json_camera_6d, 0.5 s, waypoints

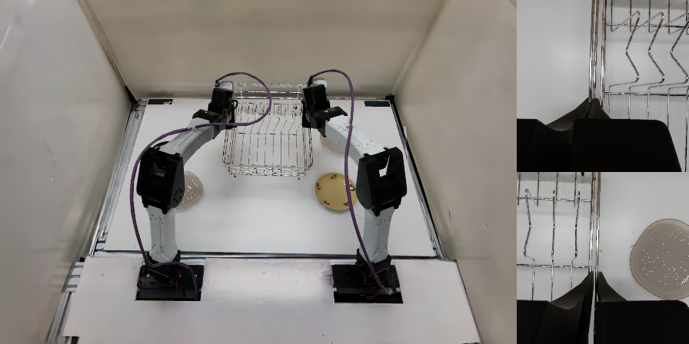R 189 -192 1039, 4 -34 94, 100 -1 -4, 3. L -114 -190 1058, 5 -34 94, 100 2 -5, 3. Camera 952, -1 -51 -86
{"right": {"position": [0.189, -0.192, 1.039], "rotation": [-0.023, -0.941, -0.337, 0.999, -0.009, -0.044], "gripper": 0.003}, "left": {"position": [-0.114, -0.190, 1.058], "rotation": [-0.003, -0.940, -0.340, 0.999, 0.015, -0.052], "gripper": 0.003}}

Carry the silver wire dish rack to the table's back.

{"right": {"position": [0.184, -0.189, 1.071], "rotation": [-0.015, -0.936, -0.351, 1.000, -0.012, -0.012], "gripper": 0.000}, "left": {"position": [-0.119, -0.187, 1.076], "rotation": [-0.001, -0.939, -0.344, 1.000, 0.005, -0.016], "gripper": 0.000}}
